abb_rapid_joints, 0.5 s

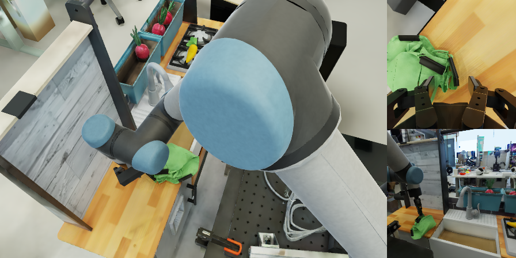R joints -187 -41 100 -141 -103 213, 594 4 422, -16 -20 -97, 61 75 -26, 52. Camera 314 304 1227, 20 -51 -83, -93 -37 0
MoveAbsJ [-187.3,-41.3,99.7,-140.5,-102.9,212.6], vmax, fine, tool0;
g_MoveTo 52.3;

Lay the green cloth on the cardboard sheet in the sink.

MoveAbsJ [-187.6,-40.7,99.9,-141.3,-102.9,212.3], vmax, fine, tool0;
g_MoveTo 52.2;
